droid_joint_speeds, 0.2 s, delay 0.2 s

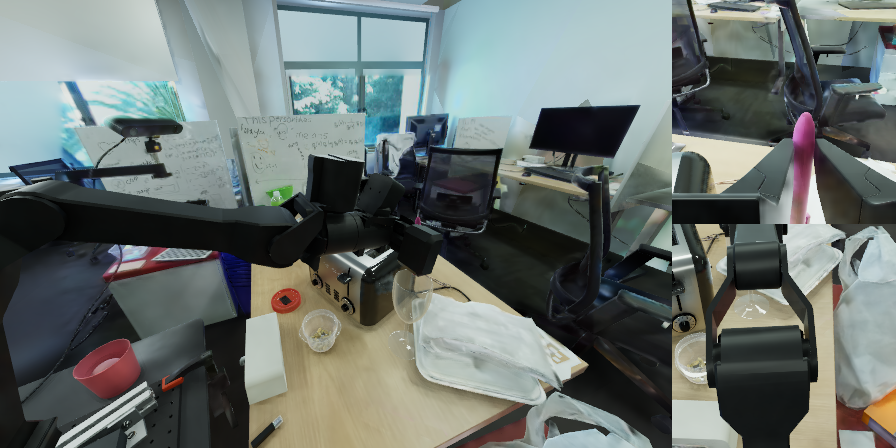R joints -5 109 87 9 -5 0, 588 -42 341, 98 -1 -22, -1 -100 -2, 7. Camera 297 -275 523, 45 78 -44, 86 -51 -4

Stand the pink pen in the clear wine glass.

[0.00, 0.06, -0.14, 0.19, 0.00, 0.00, 1.00]
